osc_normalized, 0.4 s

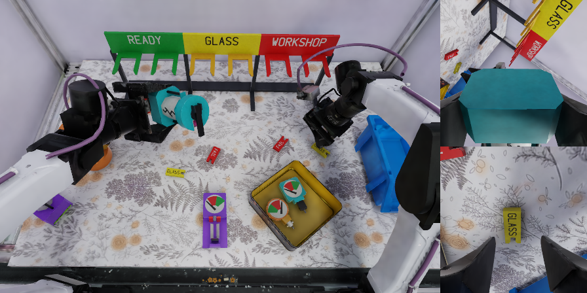R 425 -292 51, 21 19 -96, 69 -73 1, 52. L 402 128 224, 76 -47 -45, 56 13 82, 82. Camera 14 7 708, 50 0 -87, 1 -100 1

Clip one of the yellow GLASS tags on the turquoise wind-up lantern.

[0.016, 0.012, -0.072, -0.010, -0.003, -0.003, -0.04, 0.000, 0.000, 0.000, 0.000, 0.000, 0.000, 0.18]
